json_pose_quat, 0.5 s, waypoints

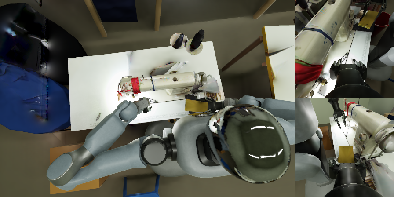R 184 -104 72, 16 68 -72, 97 -26 -3, 76. L 242 196 73, 22 -39 -89, -95 -31 -10, 47. Camera 75 217 1136, 18 -1 -98, -12 -99 -1
{"right": {"position": [0.184, -0.104, 0.072], "rotation": [0.237, -0.738, -0.561, -0.290], "gripper": 0.076}, "left": {"position": [0.242, 0.196, 0.073], "rotation": [0.093, 0.780, -0.582, 0.210], "gripper": 0.047}}

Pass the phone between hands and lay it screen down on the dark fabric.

{"right": {"position": [0.182, -0.113, 0.059], "rotation": [0.219, -0.743, -0.566, -0.283], "gripper": 0.036}, "left": {"position": [0.246, 0.194, 0.065], "rotation": [0.073, 0.778, -0.595, 0.190]}}
